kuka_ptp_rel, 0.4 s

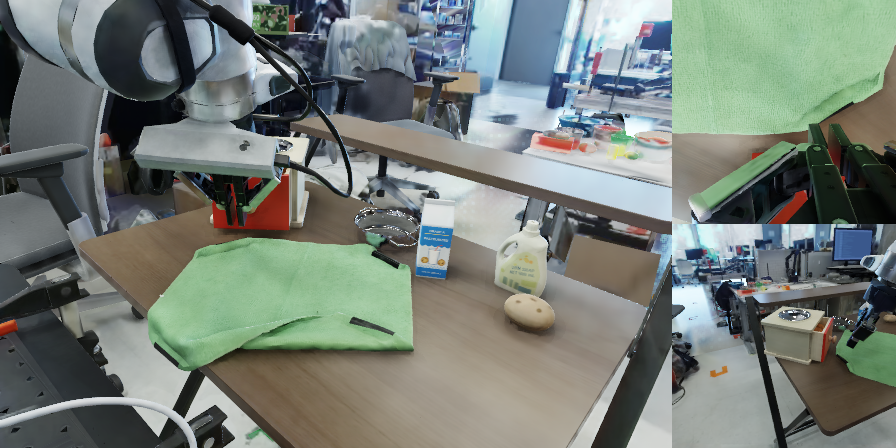R joints -14 31 24 -133 -5 179 -33, 560 151 61, 23 24 -94, -68 73 1, 11. Camera 245 -346 311, 65 64 -41, 71 -70 4

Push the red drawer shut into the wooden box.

PTP_REL {A1 0.32, A2 -0.30, A3 -0.32, A4 -0.32, A5 0.00, A6 0.39, A7 0.13}
GRIP(5.0)
